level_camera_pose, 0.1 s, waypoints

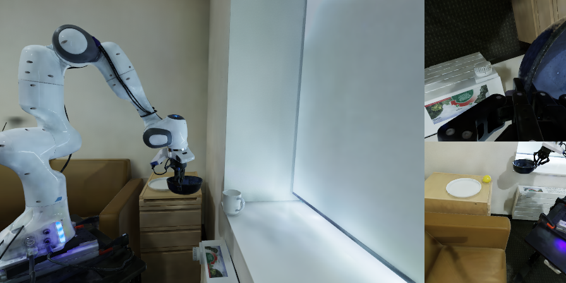R -150 342 949, -1 97 25, 13 -25 96, 8. Camera 709, 0 13 99, 100 -1 0
R463586487499597525513475596008

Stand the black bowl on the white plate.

R461582501503596527511473595000
